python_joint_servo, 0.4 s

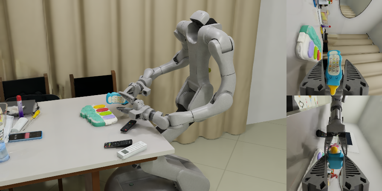R joints -119 -33 10 -107 -82 40 -27, 421 -122 121, 69 73 -3, -9 13 99, 66. L joints 96 13 10 -91 -85 44 -28, 463 -87 125, 53 -83 14, -10 10 99, 92. Camera 969 1680 827, -33 -88 -34, -94 35 0
right.servo_j([-2.070, -0.579, 0.168, -1.868, -1.427, 0.702, -0.466])
right.gripper.move(0.066)
left.servo_j([1.671, 0.230, 0.180, -1.582, -1.491, 0.772, -0.494])
left.gripper.move(0.092)

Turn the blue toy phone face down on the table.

right.servo_j([-2.094, -0.642, 0.251, -1.897, -1.408, 0.717, -0.396])
right.gripper.move(0.060)
left.servo_j([1.752, 0.330, 0.092, -1.694, -1.531, 0.816, -0.444])
left.gripper.move(0.093)
